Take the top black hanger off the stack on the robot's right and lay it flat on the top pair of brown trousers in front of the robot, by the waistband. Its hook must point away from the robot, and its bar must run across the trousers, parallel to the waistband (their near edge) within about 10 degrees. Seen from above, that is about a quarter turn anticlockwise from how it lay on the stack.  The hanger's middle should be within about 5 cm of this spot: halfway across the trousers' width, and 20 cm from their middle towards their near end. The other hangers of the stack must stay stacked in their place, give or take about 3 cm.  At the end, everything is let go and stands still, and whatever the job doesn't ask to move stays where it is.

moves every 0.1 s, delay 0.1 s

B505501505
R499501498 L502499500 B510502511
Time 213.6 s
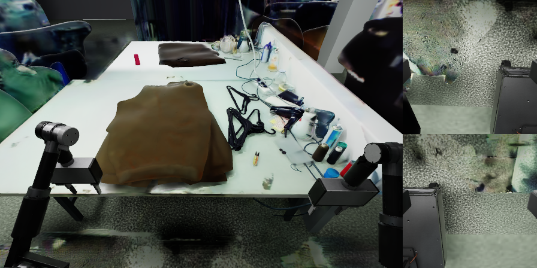C541 R609657330500600500600500500082e620643268 L398655347497600499600503503082e392637281 E500541

R499501499 L502500500 B515503516
B518504517
B520504519
R499501499 B520504520
B521504520
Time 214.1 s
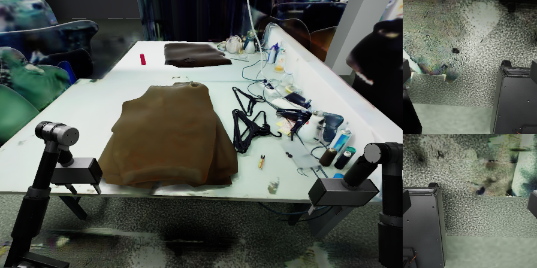C541 R602661330500600500600500499082e612647267 L391659349497600499600503502082e385641283 E500541

B521504520
B521504520
B521505520
B521505520
B521505520
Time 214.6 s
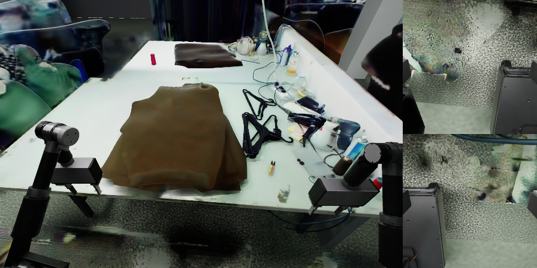C541 R602661330500600500600500500082e614648268 L391659347497600499600503503082e386641281 E500541

B521504520
B521504520
B520504520
B520504521
B520504521
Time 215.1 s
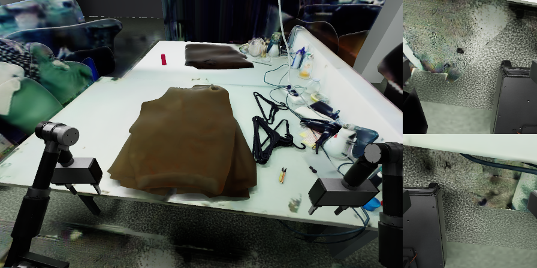C541 R605661331500600500600500499082e616648268 L394660349497600499600503503082e388642283 E500541

B521504520
B521504520
B521504520
B521504520
B521504520
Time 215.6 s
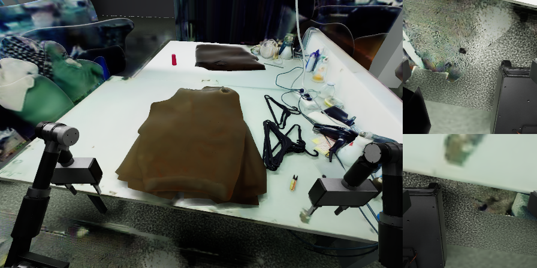C541 R601658327500600500600500499082e613645264 L391657344497600499600503503082e385639278 E500541

B521504520
B521504520
B521504521
B521504520
B521504520
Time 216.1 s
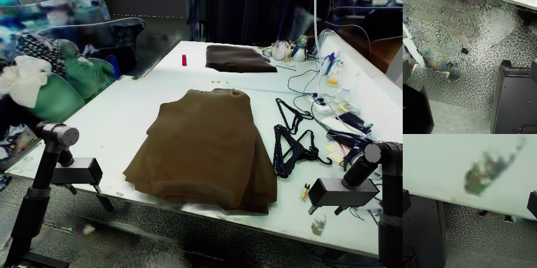C541 R602659331500600500600500500082e614646269 L392658348497600499600503503082e386640282 E500541

B521504520
B521504520
B521504520
B521504521
B521504521
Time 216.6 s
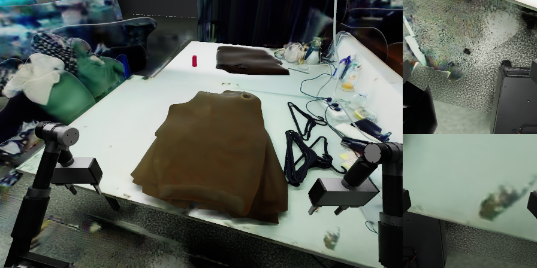C541 R603659332500600500600500500082e615646270 L392658349497600499600503503082e387640283 E500541

B521504521
B521504520
B521504520
B520504520
B520504520
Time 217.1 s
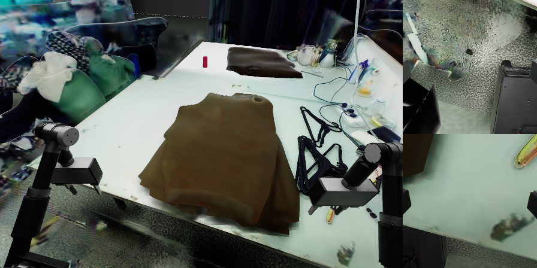C541 R604660332500600500600500499082e615647269 L393658350497600499600503502082e387640284 E500541

B520504520
B521503520
B521503520
B521503520
B521503521
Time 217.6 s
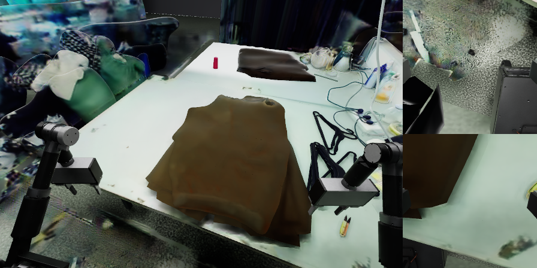C541 R600662329500600500600500500082e612649267 L389661345497600499600503503082e384643279 E500541

B521504521
B516503515
B511502509
B507501505
hold
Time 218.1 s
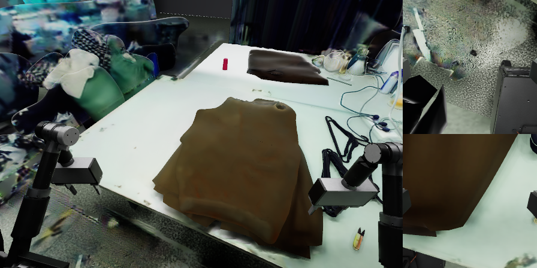C541 R605660330500600500600500499082e616646268 L394658348497600499600503503082e388640282 E500541

hold
hold
R502499502500502500500e500500501
R509497508501507499500e501497506
R517494517501514499500e502495512
R525490524502521499500e503491518
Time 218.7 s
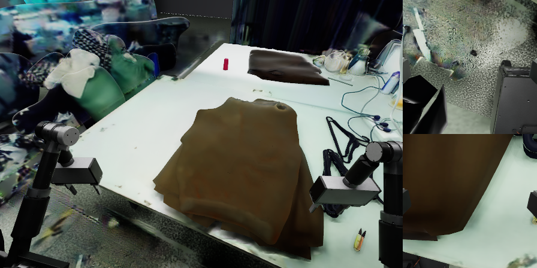C541 R607659332500600501600500491082e616646270 L394658348497600499600503503082e388640282 E500541

R533487529503526498500e504488522
R540484532502531498500e505485527
R544481534503535499500e506481530
R547478533504537500500e507479531
R549476531503539500500e507476533
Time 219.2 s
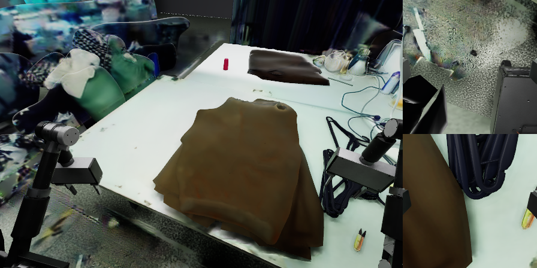C541 R631650351505600505573500431082e619636285 L394658348497600499600503503082e388640282 E500541

R549475528502540501500e507473534
R548475524502540502500e507471532
R546475521502539502500e507469530
R542476517502537502500e508469528
R538477514501535503500e507468526
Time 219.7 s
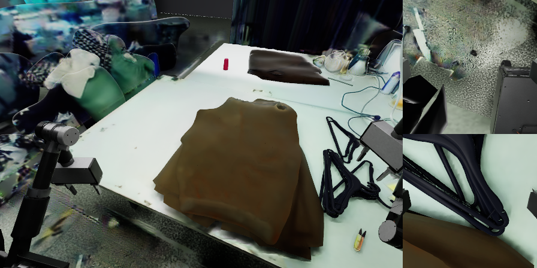C541 R654638362506600504511503401082e622623299 L394658348497600499600503503082e388640282 E500541

R533479511500532503500e507468524
R528481509500529503500e507470520
R523484507500525503500e506473517
R519486505500521503500e505476514
R514489504499516502500e505480510
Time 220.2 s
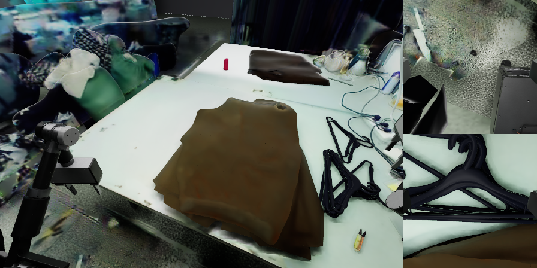C541 R671629367502600501455502411082e625608310 L394658348497600499600503503082e388640282 E500541

R509491503499511502500e504485507
R505495502500506501500e502492504
R502498501e500498501
hold
hold
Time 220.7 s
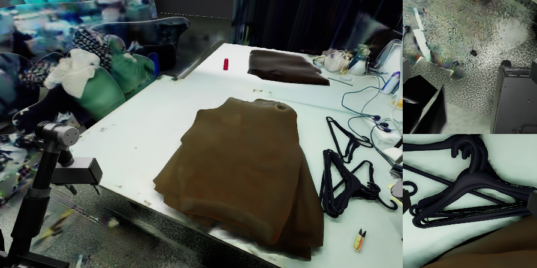C541 R674626368501600500443500418082e626604312 L394658348497600499600503503082e388640282 E500541

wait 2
R500512500500503500500e498507497
R499543501500508500500e492524488
R496576498500514500500e487540478
R493593491499517500500e483548470
R493587485499516501500e485542470
R494557487499511501500e490527479
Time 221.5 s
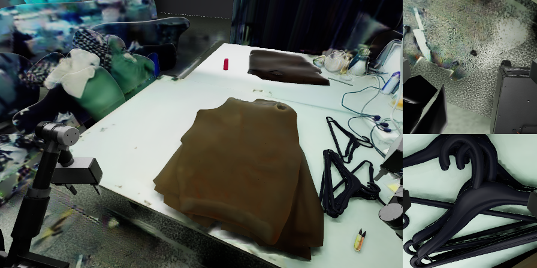C541 R674657367502600501425502434082e622617304 L394658348497600499600503503082e388640282 E500541

R497523493499504501500e497511491
R500504499
hold
hold
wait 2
R500501500500500500460
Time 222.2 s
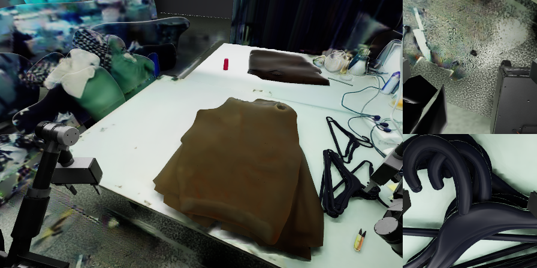C541 R672668364500600500421500439082e620623299 L394658348497600499600503503082e388640282 E500541

R500502500500500500460
R500503500500500500472
R500502500500500500482
R500502499500500500494
R500503499
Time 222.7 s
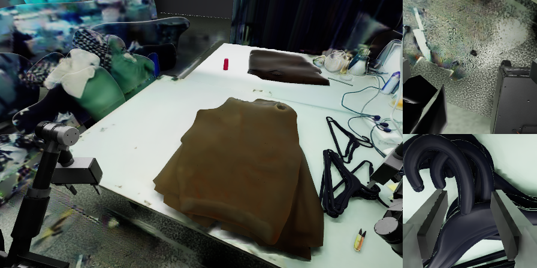C541 R673668364500600501421501439029e620623299 L394658348497600499600503503082e388640282 E500541

R500502500
R500502500
R500502500
hold
hold
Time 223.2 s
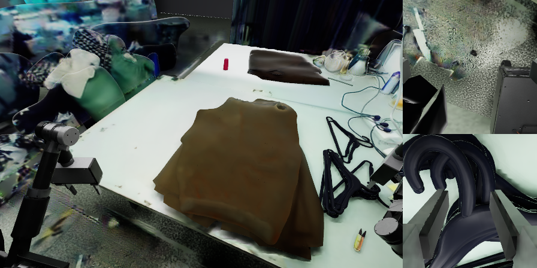C541 R673669364501600501421501439028e620624299 L394658348497600499600503503082e388640282 E500541

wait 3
R499505501
R498508502
R498509501
R499509501
R499508500
R499506500
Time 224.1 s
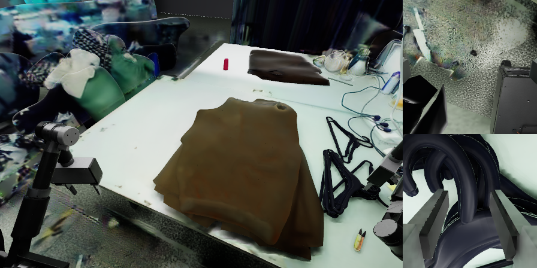C541 R672673365501600501421501439028e619624298 L394658348497600499600503503082e388640282 E500541

R500504500
R500503500
R500503500
hold
R500501500500500499472
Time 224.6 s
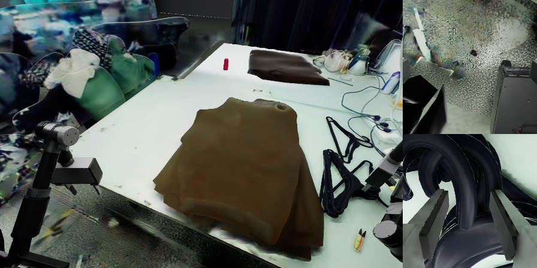C541 R672675365501600501421501439028e619625298 L394658348497600499600503503082e388640282 E500541

R500500500500500499472
R500500500500500500488
R500500500500500500489
R500500500500500500489
R500498500
R500495500
R500492500
R500489500
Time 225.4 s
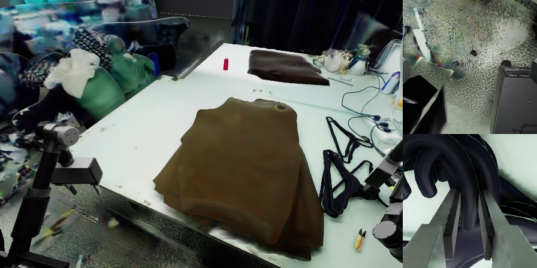C541 R672675365500600500421500439012e619625298 L394658348497600499600503503082e388640282 E500541

R501487501
R501486501
R500486500
R500492500
R500492501
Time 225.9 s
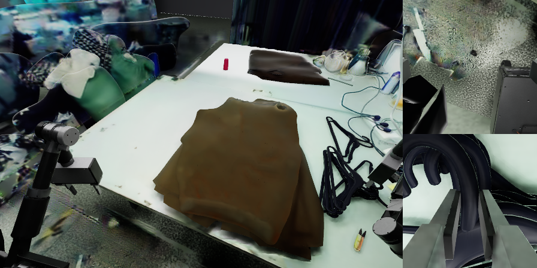C541 R671668365500600500421500439012e619623300 L394658348497600499600503503082e388640282 E500541

R500487500
R501485500
R501491501
R501492501
R500488500
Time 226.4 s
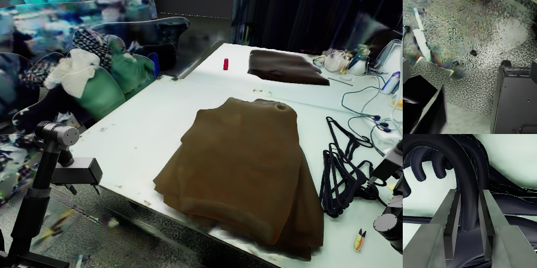C541 R671663365500600500421500439012e619622301 L394658348497600499600503503082e388640282 E500541

R501486500
R501491500
R500491500
R500488500
R501486501
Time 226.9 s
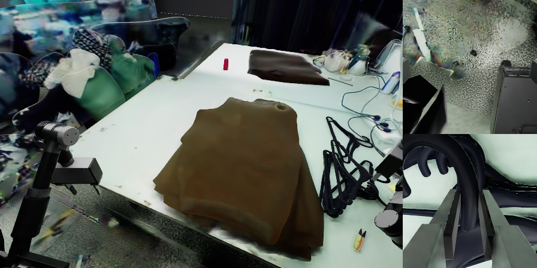C541 R671656365500600500421500439012e620620303 L394658348497600499600503503082e388640282 E500541

R501491501
R501497500
hold
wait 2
R495500505500497500490e498500501
R480499516501491499490e492500503
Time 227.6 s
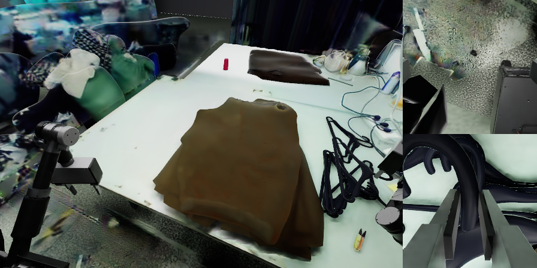C541 R671653365501600500422501438012e620618304 L394658348497600499600503503082e388640282 E500541

R460496530502484498490e485500505
R439496541503477498490e478499507
R421496546503470498490e473498508
R405496546503466497490e469497509
R393496542503463496490e466497508
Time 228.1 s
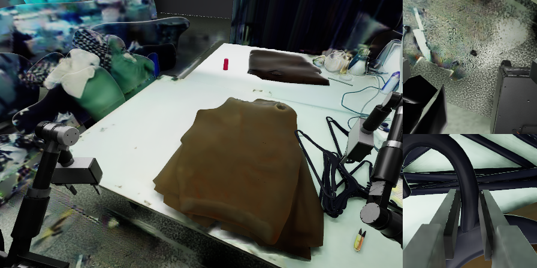C541 R641651384503600506454507412012e610618307 L394658348497600499600503503082e388640282 E500541

R384497534502461496490e464496507
R381499523502462496490e464495506
R385501511502463496490e466496504
R392503501501464495490e467495503
R404505493500468495490e470494502
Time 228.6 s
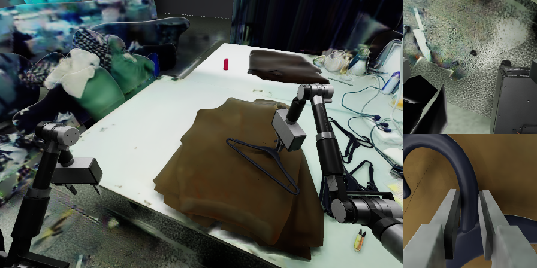C541 R579651398503599513525511404012e592616310 L394658348497600499600503503082e388640282 E500541

R418506488500473495490e475494501
R436507487500478496490e480495501
R455506489500484497490e485496500
R474503493500491498490e491497500
R491501498500497499490e496498501
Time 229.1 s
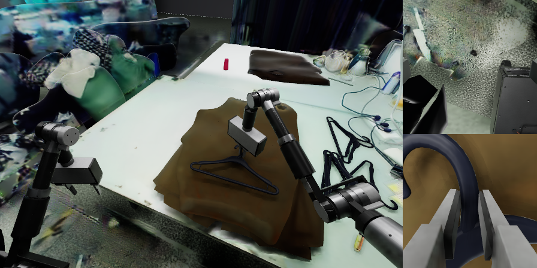C541 R543654393505599514563508423012e581613311 L394658348497600499600503503082e388640282 E500541

hold
hold
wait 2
R499503500
R498507499
R499508499
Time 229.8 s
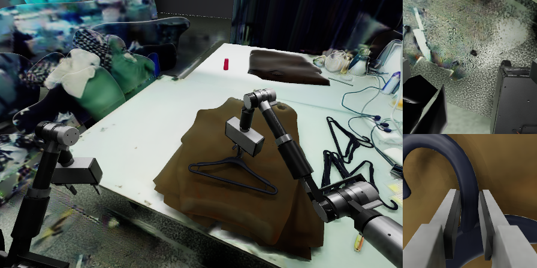C541 R542655393505599514564508424012e580613311 L394658348497600499600503503082e388640282 E500541

R499507500
R499508500
R499509499499499500490
R500508499
R500505500
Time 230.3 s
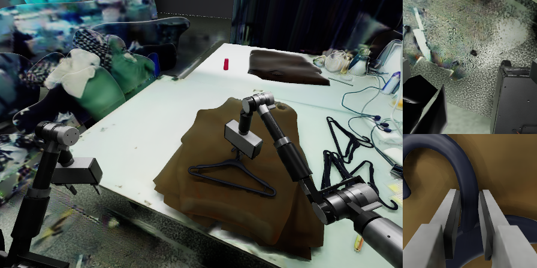C541 R541659393505599514565507424012e580614310 L394658348497600499600503503082e388640282 E500541

R500503500500500500514e495503496
R500501500500500500507e495502497
hold
hold
hold
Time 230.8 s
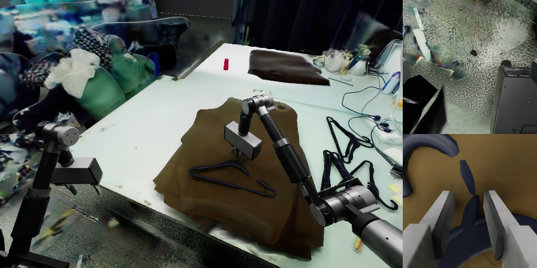C541 R541660393505599514565507424020e578615309 L394658348497600499600503503082e388640282 E500541

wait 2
R500497500
R500494500
R500490500
R500488500
R499488500
R499488500
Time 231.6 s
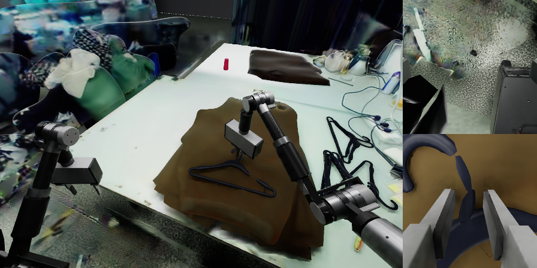C541 R541657392505599513565506424019e578614310 L394658348497600499600503503082e388640282 E500541

R499487499500500501540
R500487498500500500540
R500488499501500500536
R499487499501500500523
R499487497e493497500
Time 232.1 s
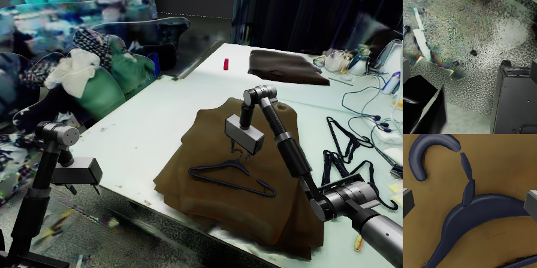C541 R541650391505599513565507424080e578612311 L394658348497600499600503503082e388640282 E500541

R499488497e493498500
R498494499
hold
hold
hold
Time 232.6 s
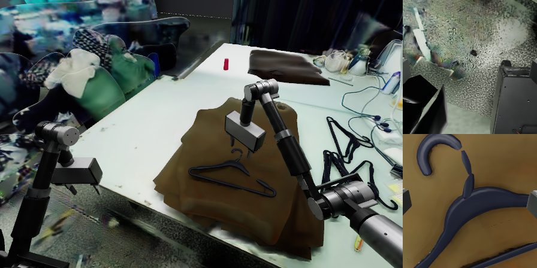C541 R540646390505599513565507424082e576611311 L394658348497600499600503503082e388640282 E500541

hold
hold
hold
hold
hold
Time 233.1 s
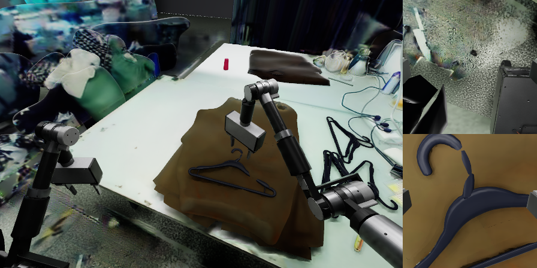C541 R540646390505599513565507424082e576611311 L394658348497600499600503503082e388640282 E500541

hold
hold
hold
hold
hold
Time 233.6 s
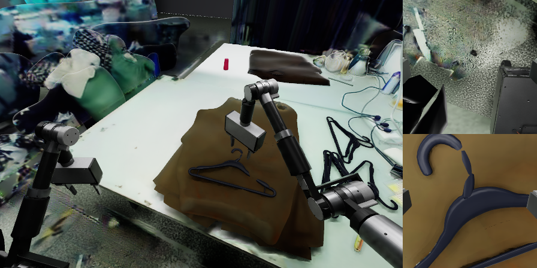C541 R540646390505599513565507424082e576611311 L394658348497600499600503503082e388640282 E500541

done
